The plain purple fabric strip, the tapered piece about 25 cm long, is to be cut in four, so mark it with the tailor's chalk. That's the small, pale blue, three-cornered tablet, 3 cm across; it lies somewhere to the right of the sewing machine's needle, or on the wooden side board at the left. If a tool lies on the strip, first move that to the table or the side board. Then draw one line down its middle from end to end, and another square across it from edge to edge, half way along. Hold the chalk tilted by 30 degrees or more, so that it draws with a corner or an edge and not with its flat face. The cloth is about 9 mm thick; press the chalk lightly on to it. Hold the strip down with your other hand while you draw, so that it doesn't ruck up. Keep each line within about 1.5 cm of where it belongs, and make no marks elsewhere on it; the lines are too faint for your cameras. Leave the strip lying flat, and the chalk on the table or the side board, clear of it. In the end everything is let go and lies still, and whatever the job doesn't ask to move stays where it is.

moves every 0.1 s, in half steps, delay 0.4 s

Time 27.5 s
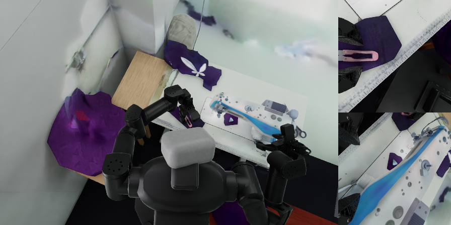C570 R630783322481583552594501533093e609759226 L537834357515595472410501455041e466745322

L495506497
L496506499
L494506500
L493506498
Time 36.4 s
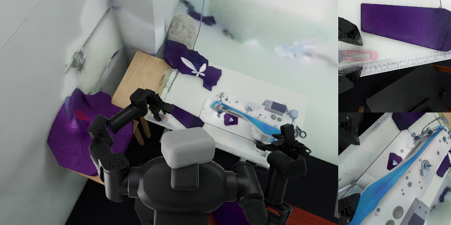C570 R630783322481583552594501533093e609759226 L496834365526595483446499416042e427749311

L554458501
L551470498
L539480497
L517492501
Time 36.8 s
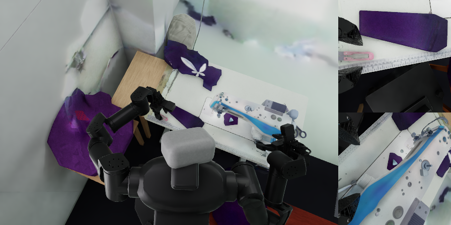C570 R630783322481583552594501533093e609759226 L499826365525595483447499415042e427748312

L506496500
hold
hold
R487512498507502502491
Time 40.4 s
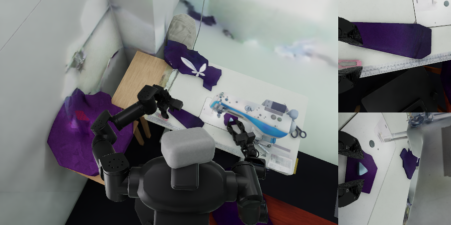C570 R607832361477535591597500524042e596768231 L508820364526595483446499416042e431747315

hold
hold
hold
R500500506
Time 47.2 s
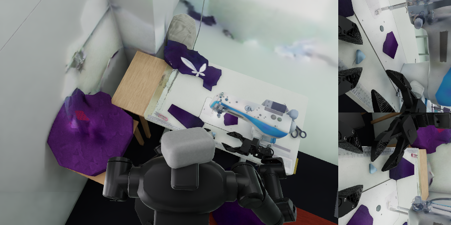C570 R589827331424544548553500584064e619754230 L576833338585534540543500409046e456777263

L499508496
L499506496
L497506497
L497506497
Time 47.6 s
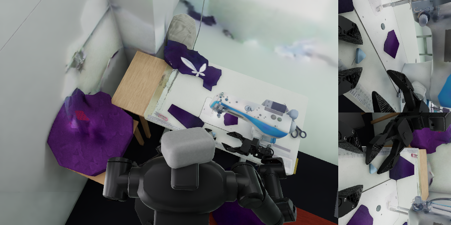C570 R589827331424544548553500585064e619754230 L578835338585533540543499410046e458777266

L497506497
L498506499
L498506499
L498506499
L499506498
L499504498
L499504498
L499504498
L499504498
L499504498
L500502500
L500498500
L500498500501500502460
L500498500500500500460e493498510
L502500499500500500463e495498510
L501500502500502500470
L501500502500500500470
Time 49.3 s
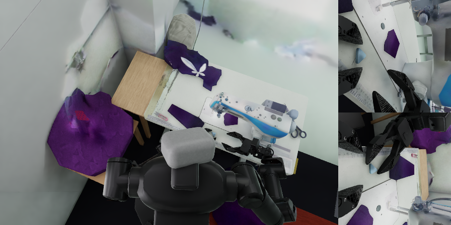C570 R589827331424544548553500585064e619754230 L578835338585534540542500409042e457777267

L499500502500500500470
L495480504501502502490
L491460505501504504490
R486500508 L481452514503522518490
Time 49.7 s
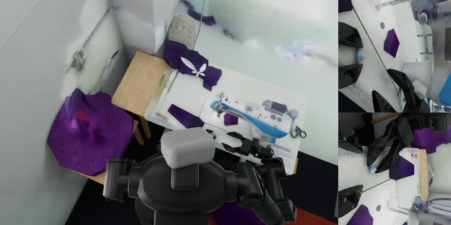C570 R589827331424544548553500585064e619754230 L578835338586534539542500409031e456776268

R472502517 L475450520505540532490
R448504528 L471448538508542535490e466468618
R433504536501498502500 L478456533508542535490e484458623
R424502541 L479468527509546537490
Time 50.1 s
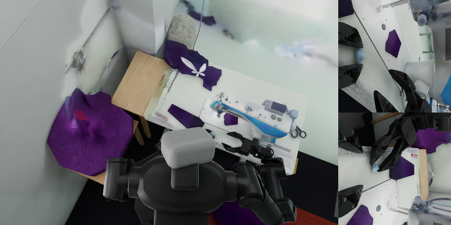C570 R589827331424544548554500584064e618755231 L575834337585540535538501407031e453776271

R424504541 L477470528509548539490
R422502541501500502500 L472474531507548540490
R422502541e463532523 L470478532507548540490
R424500541e462532526 L464488533507548540490
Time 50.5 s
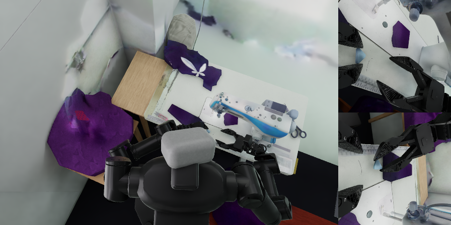C570 R577828338424544548554500584064e615758233 L566829342575566507502508400031e448768294

R425498543501498504500 L460496535507548540490
R441500534 L467498530507538531490
R457504525 L476498524505528524490
R477510515 L492498509503516512490
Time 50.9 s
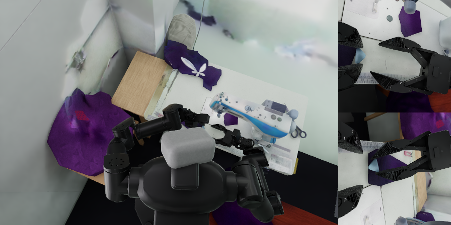C570 R564829345424544548554500584064e610763236 L558828346554584489470506405031e452756313

R484514509 L507494502502506501490
R493518504 L511494495
R496518501 L511492495
R500516500 L513492494
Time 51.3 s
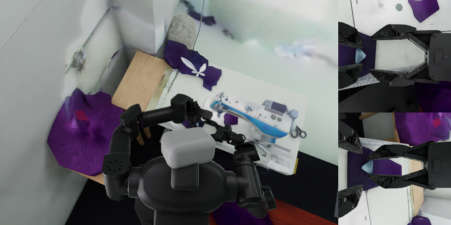C570 R553829351423542548553501585064e606767241 L550829351531593481449499414031e459745323

R501516498 L513492494
R503516495 L509494495
R502516493 L504496499
R503514495
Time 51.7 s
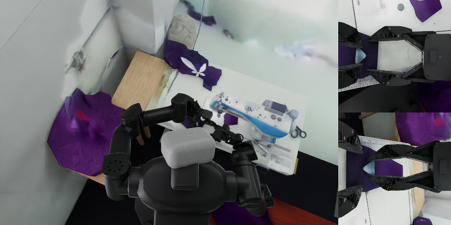C570 R552832352423542548553501585064e604768243 L550829352530594481448499414031e460744323

R503514495
R503512495
R503512495
R503512495
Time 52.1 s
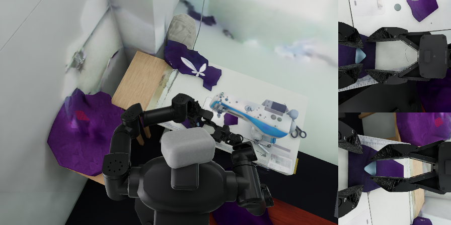C570 R552833352423541548553500585064e604768243 L551828351530593481447500415031e460744323

R503512495
R503512495
R503512495
R503512495
R502512493
R502512493
R503512495
R503512495
R502512493 L507504494
R502512493 L512508490
R503512495 L512514490
R503512495 L507520490
R502512493 L504520493
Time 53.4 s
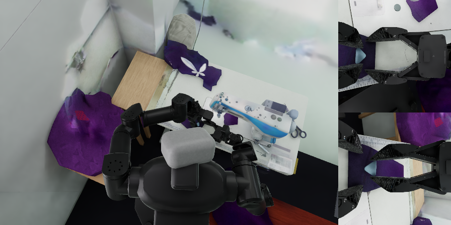C570 R552833352423541548553500585065e604768243 L552828351531593481447500415031e461745323

R502512493 L500520494
R503512495 L497514497
R503512495 L497510497
R502512493 L497508497
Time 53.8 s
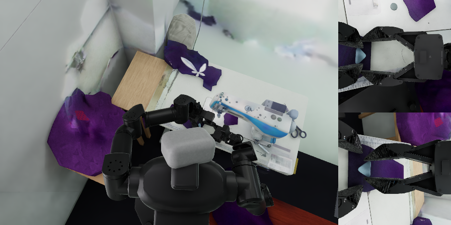C570 R552833352423541548553500585065e604768243 L554830350531593481447500415031e463745323

R502512493 L497508497
R502512493 L497508497
R502512493 L497508497
R502512493 L497506497
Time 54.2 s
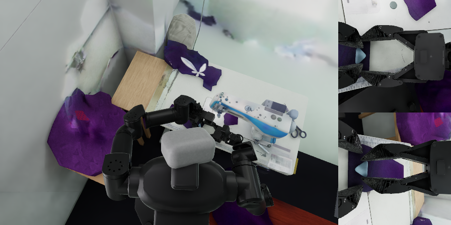C570 R552833352423541548553500585065e604768243 L554831350531593481447500415031e463746322

R502512493 L495506497
R502512493 L495506497
R502512493 L497506497
R502512493 L497506497
R502512493 L497506497
R502512493 L495506497
R502512493 L487504504
R502512493 L478502509
R502512493 L469502515
R502512493 L466504520
R502512493 L465504523
R502512493 L465504523
R502512493 L462504526
R502512493 L462504526
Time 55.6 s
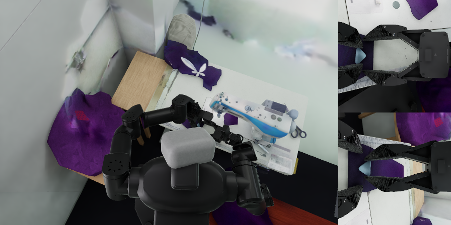C570 R552833352423541548553500585065e604768243 L552831351531593481446501416031e461745323

R502512493 L460504526
R502512493 L460504526
R502512493 L458504529
R502512493 L455506532
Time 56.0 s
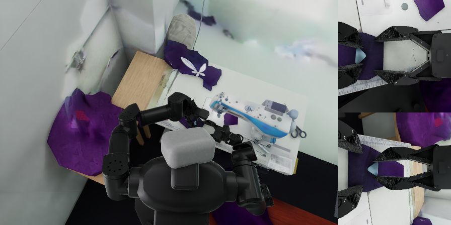C570 R552833352423541548553500585065e604768243 L546831355531593481446501416031e457745323

R502512493 L455506530
R502512493 L455506530
R502512493 L451506531501492504490
R502512493 L451506531501490504490
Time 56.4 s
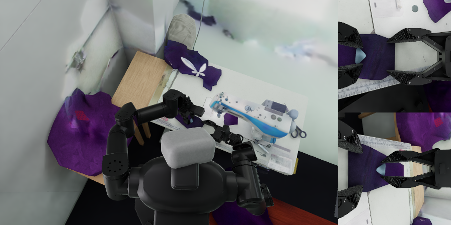C570 R552833352423541548553500585065e604768243 L540831360532593481446501416031e453744324

R502512493 L451506531499490502490
R502512493 L451506531499488502490
R502512493 L447506534501488502490
R502512493 L447506532501488502490
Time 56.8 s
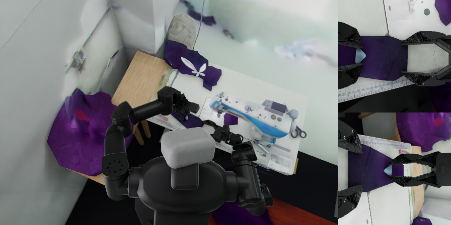C570 R552833352423541548553500585065e604768243 L533832364532593482448501415031e450743324

R502512493 L449506532501488502490
R502512493 L450506529501488502490
R502512493 L450506529499488502490
R502512493 L452506529499488502490
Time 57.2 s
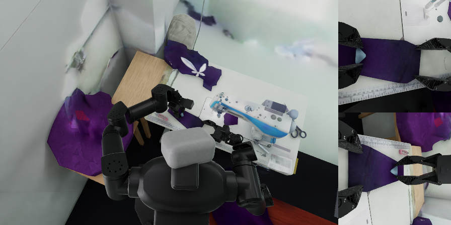C570 R552833352423541548553500585065e604768243 L526832369533593483453501412031e446742324

R502512493 L452504529501488502490
R502512493 L449504532501488502490
R502512493 L450504529501490502490
R502512493 L452504529501490502490
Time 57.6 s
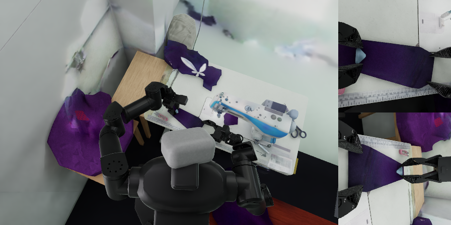C570 R552833352423541548553500585065e604768243 L517832375534593486460500408031e442741323

R502512493 L458502527499490502490
R502512493 L461502524499490502490
R502512493 L475492514501494502490e490504495
R502512493 L491478505e488502493
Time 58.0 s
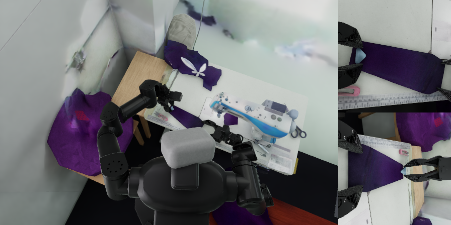C570 R552833352423541548553500585065e604768243 L510832380534593488466500406031e440741323

R497494503 L504468501
R491476513 L501464502
R496460507 L505474503500494494490
R500452500 L513484500501488489490
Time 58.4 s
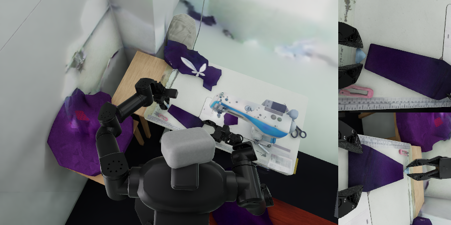C570 R552833352423541548553500585065e604768243 L504831383534594489470500404031e438741322

R497476503496514495500 L524494491499478484490
R486494510491526490500 L535492486498470478490
R470500513486540487500 L542490481498462473490
R464502519482550482500 L546488480499458469490
